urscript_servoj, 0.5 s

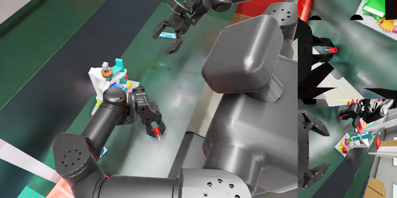R joints -74 -105 89 -125 -62 19 34, 398 -317 190, 40 57 -71, 82 -57 0, 108. L joints -79 23 -103 -97 160 58 68, 232 0 45, -28 3 -96, -70 -70 18, 25. Camera 101 321 886, 25 -46 -85, -88 -47 0
servoj([-1.2874, -1.8332, 1.5463, -2.1749, -1.0772, 0.3393, 0.5996]) # right
rq_move(0) # right
servoj([-1.3728, 0.3968, -1.7932, -1.6953, 2.7850, 1.0040, 1.1863]) # left
rq_move(196) # left

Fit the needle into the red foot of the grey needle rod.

servoj([-1.4061, 0.4062, -1.7916, -1.7274, 2.8285, 0.9921, 1.2095]) # left
rq_move(255) # left
